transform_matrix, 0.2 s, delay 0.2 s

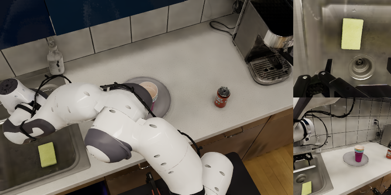R 518 455 228, 0 0 -100, -4 100 0, 86. Camera -188 245 1427, 50 -19 -85, -35 -94 0
matrix: -0.999 -0.044 0.005 0.518 -0.044 0.999 0.004 0.455 -0.005 0.004 -1.000 0.228; gripper: 0.086

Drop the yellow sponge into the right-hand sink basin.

matrix: -0.999 -0.038 -0.002 0.516 -0.038 0.999 0.005 0.455 0.001 0.005 -1.000 0.229; gripper: 0.087
